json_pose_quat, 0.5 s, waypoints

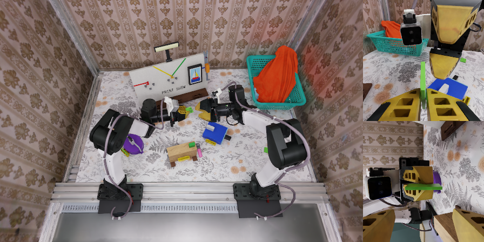R 322 -55 172, 9 95 -29, 2 -29 -96, 61. L 337 0 152, 21 -98 -6, -98 -21 5, 4. Camera -165 4 949, 49 2 -87, 0 -100 -3
{"right": {"position": [0.322, -0.055, 0.172], "rotation": [0.596, -0.802, 0.019, -0.041], "gripper": 0.061}, "left": {"position": [0.337, 0.000, 0.152], "rotation": [0.444, 0.576, -0.444, 0.523], "gripper": 0.004}}

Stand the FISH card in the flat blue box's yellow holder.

{"right": {"position": [0.330, -0.051, 0.163], "rotation": [0.596, -0.802, 0.021, -0.042], "gripper": 0.062}, "left": {"position": [0.332, 0.002, 0.144], "rotation": [0.452, 0.564, -0.462, 0.514], "gripper": 0.000}}
